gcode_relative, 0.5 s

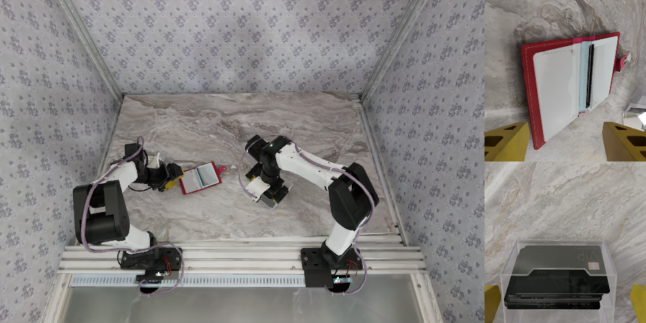R 221 -82 83, -8 8 -99, 68 73 1, 92. L 275 238 58, 27 -63 -72, 27 -67 69, 50. Camera -167 -1 955, 50 0 -87, 0 -100 0

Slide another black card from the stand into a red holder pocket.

T1 G91 G1 X-0.7 Y-0.3 Z0.6 A-0.1 B0.0 C0.1 S93.0
T2 G91 G1 X1.1 Y-1.3 Z-4.7 A0.0 B0.3 C0.0 S44.4
